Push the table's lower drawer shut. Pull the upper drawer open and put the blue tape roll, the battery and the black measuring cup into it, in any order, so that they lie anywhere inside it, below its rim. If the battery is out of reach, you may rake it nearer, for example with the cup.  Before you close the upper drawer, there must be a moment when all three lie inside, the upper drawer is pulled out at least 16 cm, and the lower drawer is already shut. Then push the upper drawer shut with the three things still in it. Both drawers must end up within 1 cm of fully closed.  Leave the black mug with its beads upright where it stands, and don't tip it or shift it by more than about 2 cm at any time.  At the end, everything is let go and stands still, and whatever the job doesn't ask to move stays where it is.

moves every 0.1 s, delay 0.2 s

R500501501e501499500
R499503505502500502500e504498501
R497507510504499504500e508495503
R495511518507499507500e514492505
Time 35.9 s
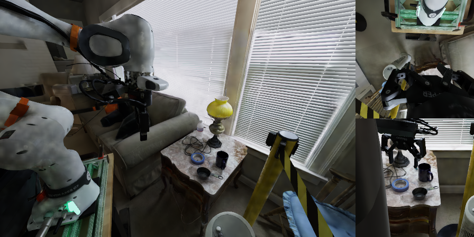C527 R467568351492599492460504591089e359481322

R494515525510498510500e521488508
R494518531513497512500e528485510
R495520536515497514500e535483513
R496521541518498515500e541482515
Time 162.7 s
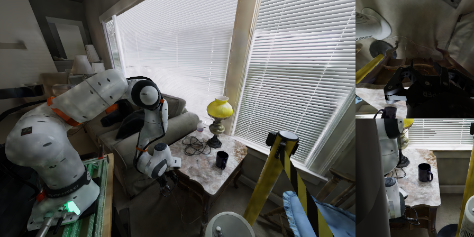C527 R492696403515598516432499573075e462534384

R484492484496499503500
R484492485496499502500
R486493486496499502500
R489494490497500502500
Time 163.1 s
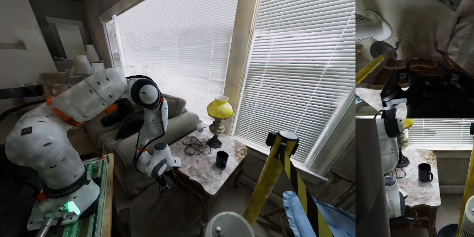C527 R490695402514598515432499573088e461533384

R493497495
R498499498
hold
R502502500
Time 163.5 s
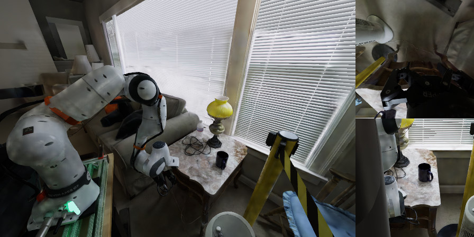C527 R487693399512599512431500573088e460530384

R502502501
R501502501
R501502501
R501502501
R501502501
R501502501
R501502501
R501502501
R501502501
R501502501
R501502501
R501503501
R500503500
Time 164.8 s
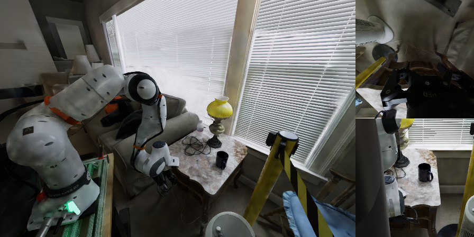C527 R487693399512599511431500573088e460530384

R500502500
hold
hold
hold
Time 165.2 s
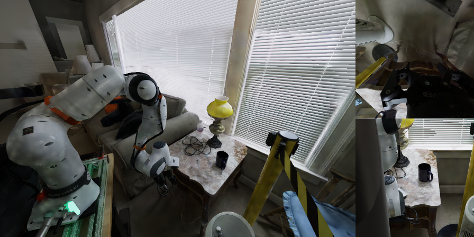C527 R488694399512599511431500573088e460530384

hold
hold
hold
hold
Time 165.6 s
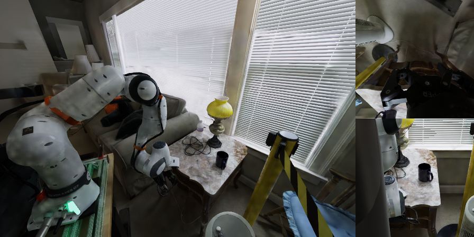C527 R488694399512599512432500573088e460530384

hold
hold
hold
hold
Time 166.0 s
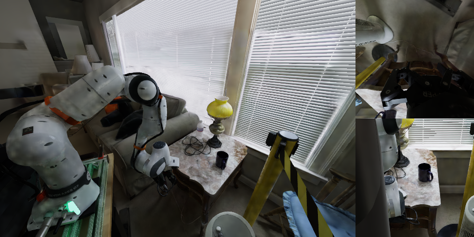C527 R487694399512599512432500573088e460530384

hold
hold
hold
hold
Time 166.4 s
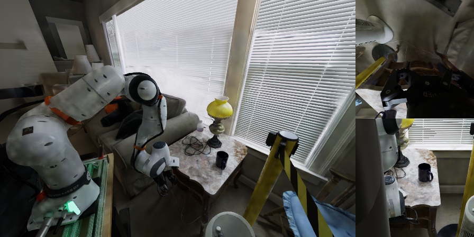C527 R487694399512599512432500573088e460530384

done
